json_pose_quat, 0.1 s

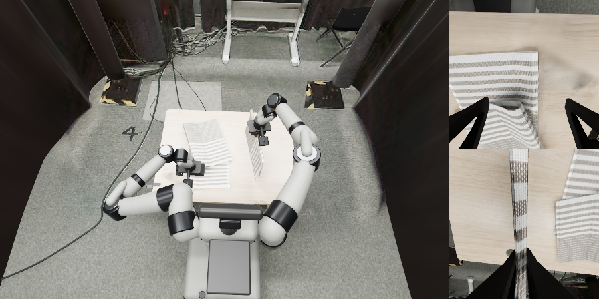R 468 -134 261, 1 0 -100, -17 99 0, 11. L 303 183 131, -2 0 -100, 0 100 0, 89. Camera -177 27 1299, 47 0 -88, 3 -100 2
{"right": {"position": [0.468, -0.134, 0.261], "rotation": [0.005, -0.086, 0.996, 0.000], "gripper": 0.011}, "left": {"position": [0.303, 0.183, 0.131], "rotation": [0.009, 0.001, -1.000, 0.002], "gripper": 0.089}}

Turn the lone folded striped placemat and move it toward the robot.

{"right": {"position": [0.466, -0.132, 0.259], "rotation": [-0.003, -0.090, 0.996, -0.002], "gripper": 0.000}, "left": {"position": [0.304, 0.185, 0.130]}}
